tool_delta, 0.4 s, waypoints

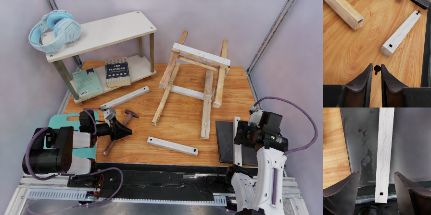R 380 719 324, 11 82 56, 98 0 -19, 56. L -134 771 388, 95 14 27, 30 -36 -88, 9. Camera 846, 2 82 57, 100 -3 0

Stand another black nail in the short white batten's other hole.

R500500500500500500499 L501533529462499542491
